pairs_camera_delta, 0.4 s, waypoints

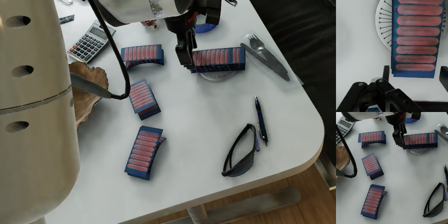R 63 -143 939, 26 57 78, -12 82 -56, 70. Camera 717, -25 -57 -78

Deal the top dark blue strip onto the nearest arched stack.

position x=-2 y=+1 z=+4 rotation rx=+0.3 ry=-0.2 rz=+0.1 grip=+1
